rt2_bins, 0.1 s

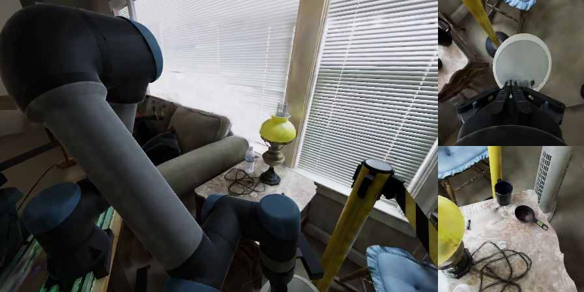R 485 -302 190, 12 -4 -99, -32 -95 0, 1. Camera 258 -466 732, 34 82 -45, 92 -39 0

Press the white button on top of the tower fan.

0 128 131 136 128 128 128 255
